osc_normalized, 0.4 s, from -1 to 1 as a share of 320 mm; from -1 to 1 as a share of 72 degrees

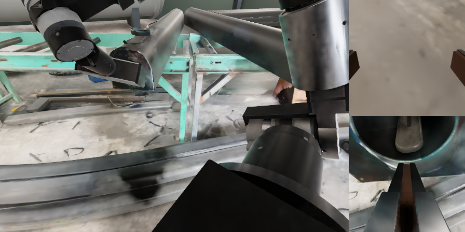R 530 -339 792, 53 -65 -55, -83 -53 -17, 0. L 634 469 173, 74 2 -67, 1 -100 -1, 74. Base. Head -52 37. Camera 109 -46 1017, 50 -63 -60, -78 -63 1

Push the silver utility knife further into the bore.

[-0.023, 0.037, 0.021, 0.019, 0.014, 0.005, 0.59, 0.000, 0.000, 0.000, 0.000, 0.000, 0.000, -1.00, 0.000, 0.000, 0.000, 0.000, 0.000]
